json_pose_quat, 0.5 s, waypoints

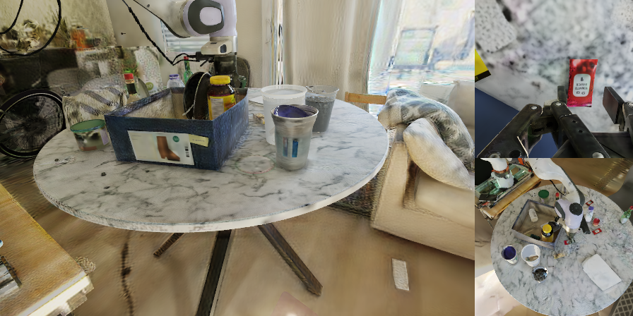R 760 -77 43, -1 0 -100, 80 -60 -1, 45. Camera 92 -646 280, 69 56 -46, 61 -79 -5
{"arm": {"position": [0.760, -0.077, 0.043], "rotation": [0.004, -0.894, -0.447, 0.004], "gripper": 0.045}}

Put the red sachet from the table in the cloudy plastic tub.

{"arm": {"position": [0.762, -0.078, 0.006], "rotation": [0.005, -0.894, -0.447, 0.003], "gripper": 0.044}}
